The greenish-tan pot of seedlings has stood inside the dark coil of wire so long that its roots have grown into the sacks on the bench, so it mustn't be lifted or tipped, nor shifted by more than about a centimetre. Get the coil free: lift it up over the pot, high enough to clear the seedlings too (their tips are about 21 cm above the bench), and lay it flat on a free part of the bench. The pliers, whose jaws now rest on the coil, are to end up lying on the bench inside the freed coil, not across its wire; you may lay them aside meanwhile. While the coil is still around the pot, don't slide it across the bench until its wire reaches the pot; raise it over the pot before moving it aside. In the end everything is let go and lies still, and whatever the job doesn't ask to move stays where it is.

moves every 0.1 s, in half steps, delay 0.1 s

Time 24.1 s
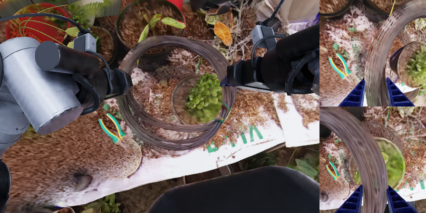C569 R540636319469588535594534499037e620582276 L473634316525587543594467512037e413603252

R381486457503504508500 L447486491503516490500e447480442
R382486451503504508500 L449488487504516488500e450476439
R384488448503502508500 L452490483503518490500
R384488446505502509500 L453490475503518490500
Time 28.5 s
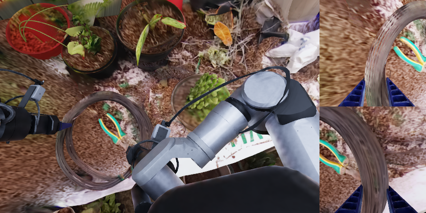C569 R489687286483588544589533469037e553607295 L425683308540586532591465478036e402620224

R470480512505498511500 L535494497499506492500
R470480512505498511500 L535494497499506492500
R470480512505498511500 L535494497499506492500
R470482512505498509500 L535494497499506492500
R470482512505498509500 L535494497499504492500
R473502517505498509500 L536520503499504492500
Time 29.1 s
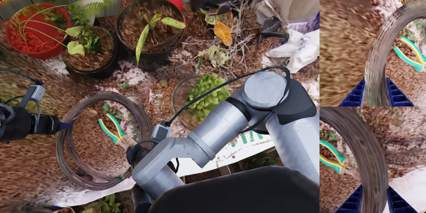C569 R489687286483588544589533469037e554608295 L425683308540586532591465479036e403620225

R477522523505498511500 L539544509499506492500
R481526524503498510500 L539552509499506494500
R480520528505500509500 L539542511499504494500
R477512523505500509500 L535532507499504492500
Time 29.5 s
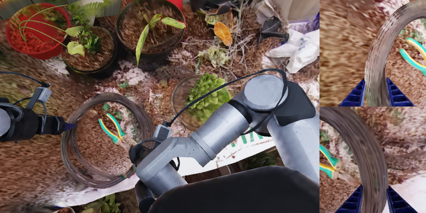C569 R490695289483588544589533468037e555611295 L427693310540586532591465478036e405623227

R474506515505498509500 L532526500499506492500
R472498510505498509500 L531516498499506494500
R472492510505498509500e501512496 L532508500499504494500
R472488512505498509500 L532502500501504494500
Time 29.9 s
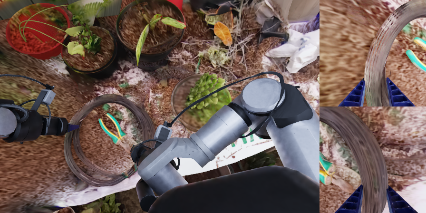C569 R490699289483588544589533469037e556613294 L427697310541586531591465478037e407625228

R470484510503498508500 L532498500501504494500
R470482510503498508500 L532496500501504494500
R470482510503498508500 L532496500501504492500
R470482510505498509500 L532496500501504492500
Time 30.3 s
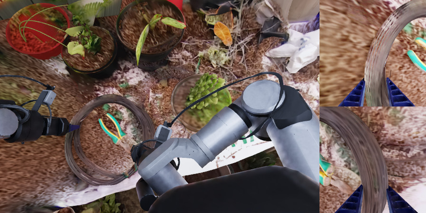C569 R490699289483588544589533469037e556614294 L427698310540586531591465478037e407626228

R470480510505498509500 L532494500499504492500
R470480510505498509500 L532494500499504492500
R470482510505498509500 L532494500501506494500
R470482510505498509500 L532494500501506494500
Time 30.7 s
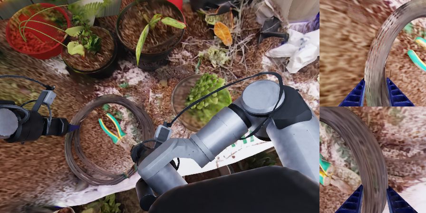C569 R490699289483588544589533469037e556614294 L427698310540586531591465478037e407626228

R472482510503498508500 L532494500501504492500
R472482510503498510500 L532494500501504492500
R472482510505498511500 L532494500501504494500
R470480510505498509500 L532494502501506494500
R470482510505498509500 L532494500499506492500
